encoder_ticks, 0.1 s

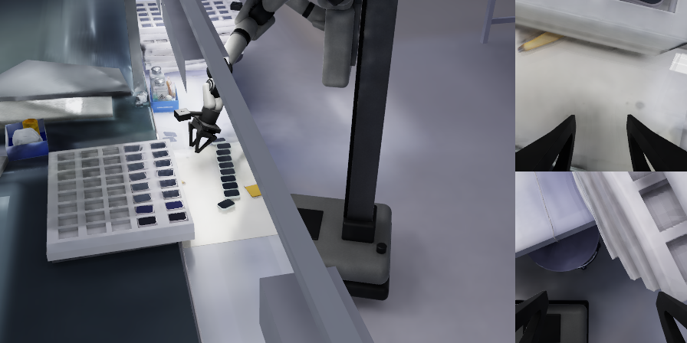R joints 18 29 26 -141 55 89 20, 433 -307 145, 50 -1 -86, 0 -100 2, 89. L joints -43 -31 104 -90 -87 31 -44, 422 464 64, 36 29 -89, 63 -78 0, 42. Torso joints 642. Base. Camera -113 2150 1079, 17 -83 -53, -98 -20 0
2254,2382,2341,445,2670,3064,2271,89,1556,1695,3234,1022,1056,2399,1546,42,642,0,0,2048

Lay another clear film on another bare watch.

2254,2382,2341,445,2670,3064,2271,89,1547,1681,3231,1036,1080,2411,1587,44,642,0,0,2048
